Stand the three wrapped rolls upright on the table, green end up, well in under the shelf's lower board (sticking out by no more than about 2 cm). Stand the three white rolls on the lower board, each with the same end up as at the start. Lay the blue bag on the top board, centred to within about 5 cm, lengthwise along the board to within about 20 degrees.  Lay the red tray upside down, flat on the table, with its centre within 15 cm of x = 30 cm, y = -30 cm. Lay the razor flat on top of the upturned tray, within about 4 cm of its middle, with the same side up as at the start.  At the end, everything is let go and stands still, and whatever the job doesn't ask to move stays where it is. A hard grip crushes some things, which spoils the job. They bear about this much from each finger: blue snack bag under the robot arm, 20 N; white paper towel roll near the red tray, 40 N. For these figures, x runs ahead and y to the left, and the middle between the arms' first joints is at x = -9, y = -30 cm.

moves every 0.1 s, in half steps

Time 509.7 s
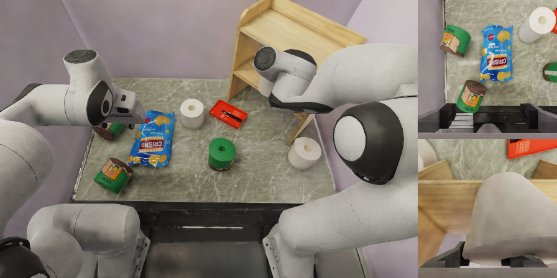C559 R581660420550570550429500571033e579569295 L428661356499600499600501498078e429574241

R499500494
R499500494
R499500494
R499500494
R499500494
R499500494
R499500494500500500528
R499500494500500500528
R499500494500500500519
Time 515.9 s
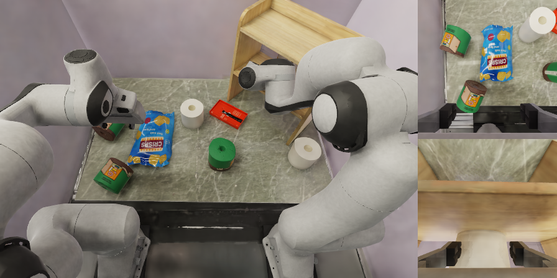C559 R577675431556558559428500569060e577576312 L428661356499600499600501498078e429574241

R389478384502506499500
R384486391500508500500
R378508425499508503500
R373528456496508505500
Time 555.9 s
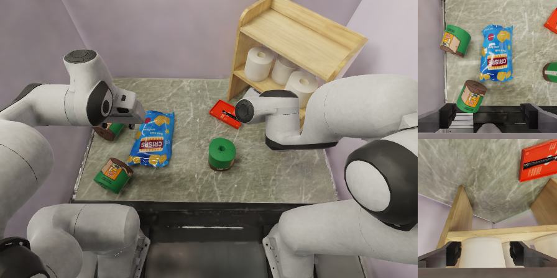C559 R570674389558562553435496576060e577567280 L428661356499600499600501498078e429574241

R383542390483534514500
R384548396482536517500
R383552401483538519500
R379556403481540520500
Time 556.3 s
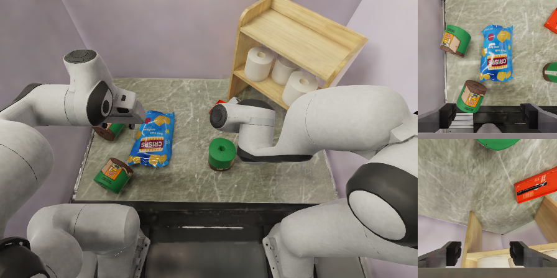C559 R552679373559570540449495586060e574567278 L428661356499600499600501498078e429574241

R374560409480540518500
R368564412479540519500
R372562419478538517500
R378562425479536516500
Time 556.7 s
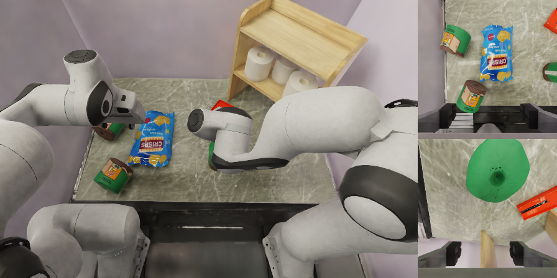C559 R534685360556578526465494593060e570568282 L428661356499600499600501498078e429574241

R414548448483528510500
R448534470485518506500
R475524485488512503500
R487516489487510501500
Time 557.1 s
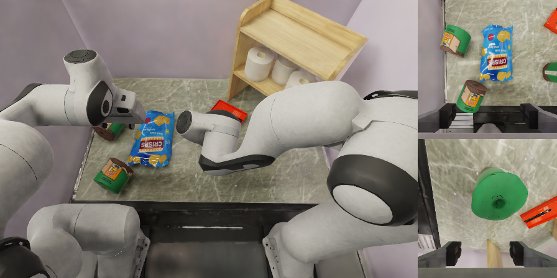C559 R527689356555581521471496596060e567569287 L428661356499600499600501498078e429574241

R489512488488508500500
R490512490488508500500
R489512493489506502500
R490510494491502501500
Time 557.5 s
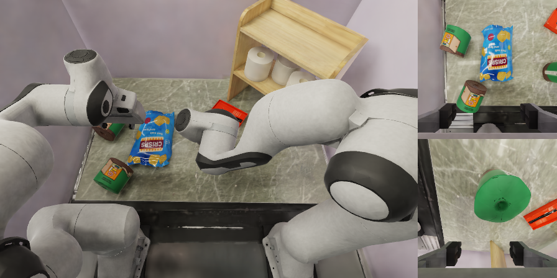C559 R526690355556581517474498597060e567569288 L428661356499600499600501498078e429574241

R495506499
hold
hold
R503496501
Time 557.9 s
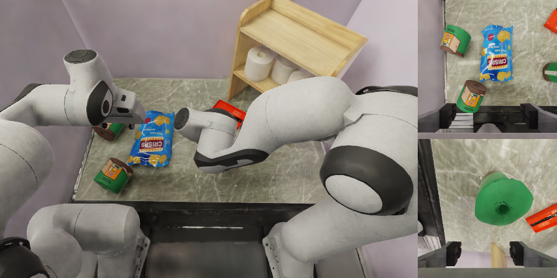C559 R525691355556582514475501597060e566570290 L428661356499600499600501498078e429574241

R503496498
R503496498
R503496498
R503496498
R503496498
R503496498
R503496498
R500524496
R496554493
R491580492
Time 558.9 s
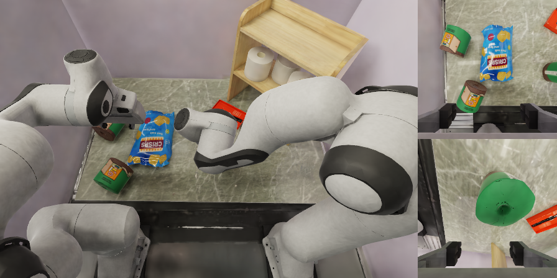C559 R525692354556582513474502597060e565570291 L428661356499600499600501498078e429574241

R487604494
R488594500
R490576503
R491552508
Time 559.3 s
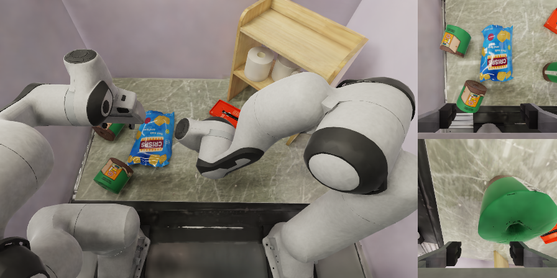C559 R525703352556582511475504597060e562572298 L428661356499600499600501498078e429574241

R492534514507498500500
R492524518508498502500
R492522518508498502500
R494524517508500502500
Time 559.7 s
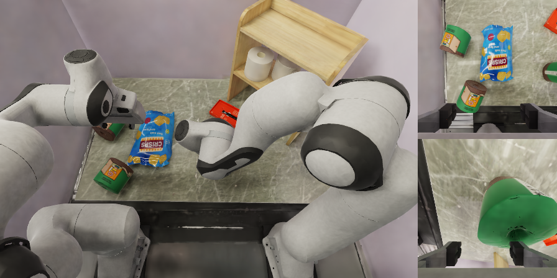C559 R525704352556582512475503597060e562573300 L428661356499600499600501498078e429574241

R496526516508500502500
R496530516507500500500
R497534515507498500500
R497540515505498501500
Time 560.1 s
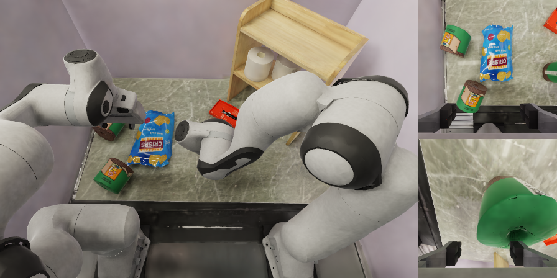C559 R525705352556582513475503597060e561573300 L428661356499600499600501498078e429574241

R497544515
R497548515
R499548514
R496542514505500501500
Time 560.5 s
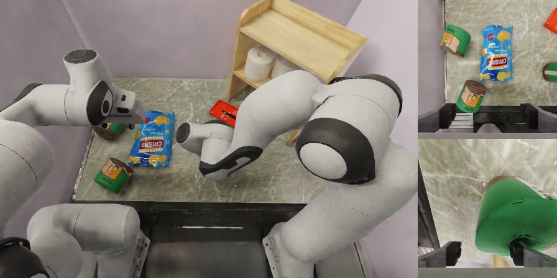C559 R525708352556582512474503597060e561574303 L428661356499600499600501498078e429574241

R495534515505500501500
R493526516507500500500
R493522516507498500500
R493522516507498500500
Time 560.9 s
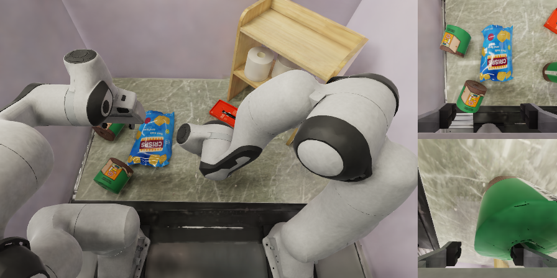C559 R525709352556582512475503597060e560575304 L428661356499600499600501498078e429574241

R494522513505498501500
R494522510
R494518506
R495510503
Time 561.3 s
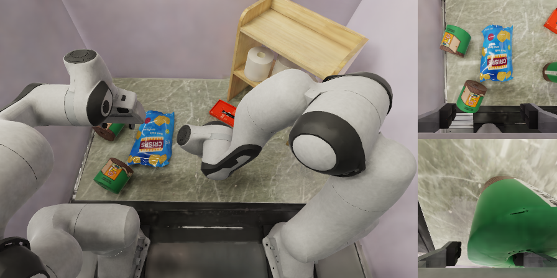C559 R525712354555582514474501597060e559576306 L428661356499600499600501498078e429574241

R496502500
hold
hold
hold
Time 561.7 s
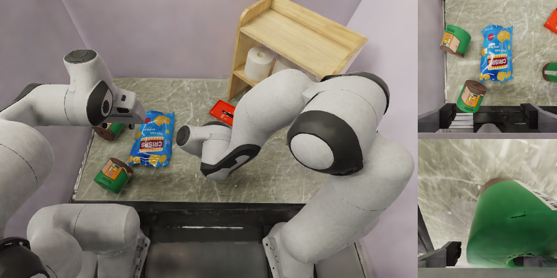C559 R525712354555582514474500597060e559577307 L428661356499600499600501498078e429574241

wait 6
R500496500502500499491
R500496500502500499491
R502496499500500500481
R502498499500500500481
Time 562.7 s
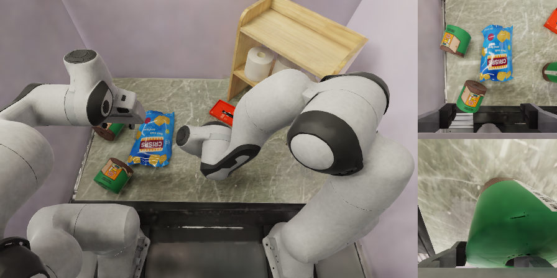C559 R524712354555582515474500597039e559577307 L428661356499600499600501498078e429574241

R502498499500500500481
R503498498500500500481
R503498498500500500491
R503498498500500500491
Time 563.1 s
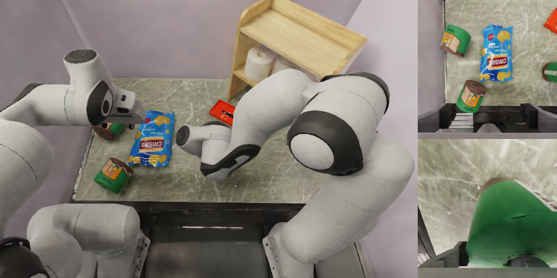C559 R524712354555582515474500597036e559576307 L428661356499600499600501498078e429574241

R503482498500500500491
R503468498
R503452498
R503440498
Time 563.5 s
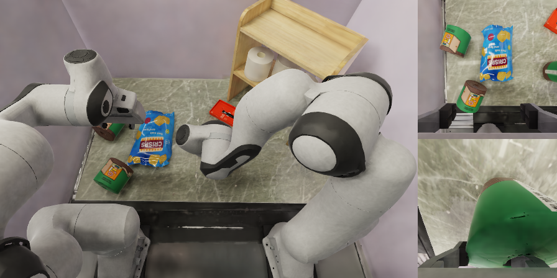C559 R524710355555582516474499596035e559576305 L428661356499600499600501498078e429574241

R505448493
R507462489
R509476483
R509486483495504499490
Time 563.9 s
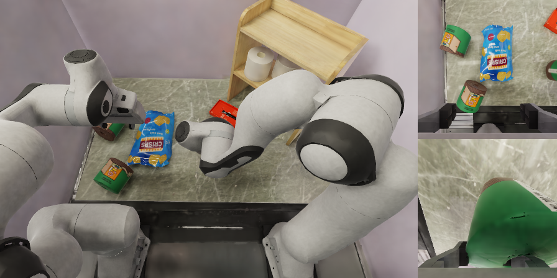C559 R524706356554582518473497596035e561574302 L428661356499600499600501498078e429574241

R507490484494504497490
R505488485495504499490
R505488488
R503490494
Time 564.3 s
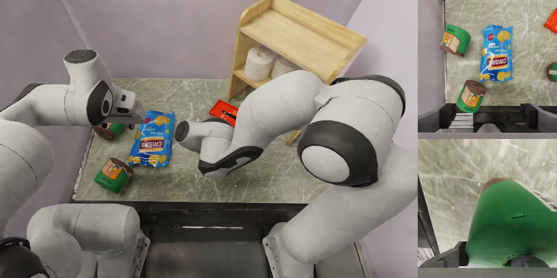C559 R524705354555582515474499597035e561574301 L428661356499600499600501498078e429574241

R503492498
R504496500
hold
hold
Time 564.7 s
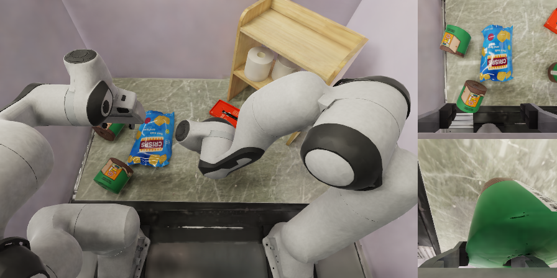C559 R525704354555582515475500597035e562573300 L428661356499600499600501498078e429574241

R498504501
R498504501
R497504502
R497504502
R497504502
R497504502
R497504502
R534504515500486500490
R572504528500474500490
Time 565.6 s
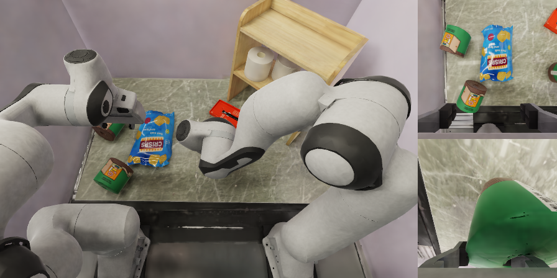C559 R526704354555582515472501596035e563573299 L428661356499600499600501498078e429574241

R615504542500462500490
R645500550503454501490
R658492550503450501490
R658488545505448501490
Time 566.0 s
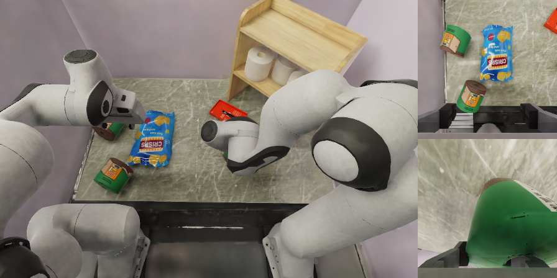C559 R545706363551582526453502588035e569571298 L428661356499600499600501498078e429574241

R651488545504450500490
R643490544503452501490
R625494548501462502490
R608500551501470502490
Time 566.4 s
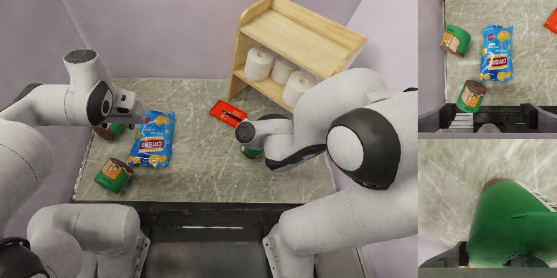C559 R565706370544582536436501577035e575569295 L428661356499600499600501498078e429574241

R590504559501480502490
R576510567502486499490
R567518577500490500490
R563528581500492500490
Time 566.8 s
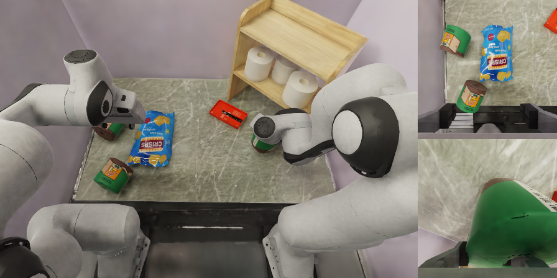C559 R580705378542581540431500573035e580570298 L428661356499600499600501498078e429574241

R549534569498494501490
R537538555498494501490
R525536543498494501490
R521534536498494501490
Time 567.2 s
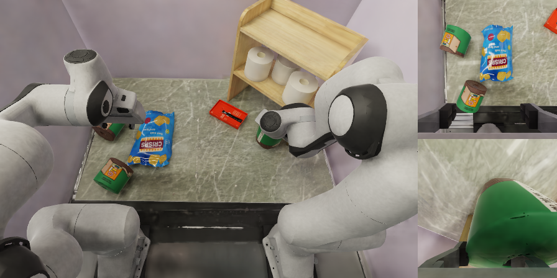C559 R586708385542582540431501572035e582573305 L428661356499600499600501498078e429574241

R520530535
R522530534
R518524527
R512520521
